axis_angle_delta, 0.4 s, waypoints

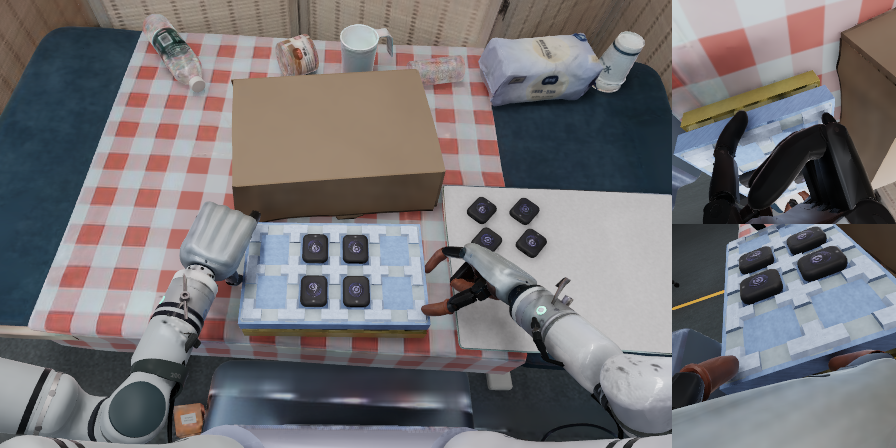R 279 -145 65, 1 86 -52, 94 -19 -28, 68, tips -6 81 137, -11 136 158, -17 76 90, -33 82 79, -47 83 64. L 338 147 68, 16 -43 -89, 94 -19 27, 75, tips 30 82 134, 44 145 144, 33 86 79, 49 84 69, 60 88 52. Camera 13 15 723, 50 -2 -87, 0 -100 2

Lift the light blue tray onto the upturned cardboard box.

right position: -0.4 1.2 1.7; rotation: 0.75 0.11 0.65 0.8; gripper: 7.4; thumb: 0.0 0.1 -0.1; index: 0.0 -0.1 0.0
left position: -0.3 -1.1 1.4; rotation: -0.83 0.22 -0.52 1.1; gripper: 7.4; index: 0.0 0.0 0.0
